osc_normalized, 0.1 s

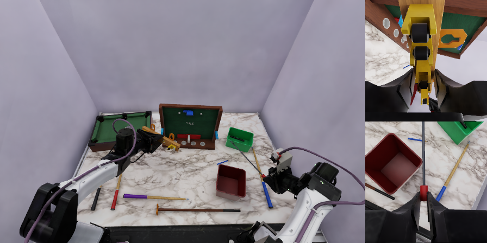R 196 -360 188, 73 33 -60, 46 -88 7, 14. L 394 93 195, 77 -53 -35, 29 -20 94, 32. Camera -96 -5 840, 68 -2 -73, -2 -100 1

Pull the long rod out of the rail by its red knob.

[0.022, -0.069, -0.011, 0.009, 0.004, -0.067, 1.00, 0.000, 0.000, 0.000, 0.000, 0.000, 0.000, 1.00]
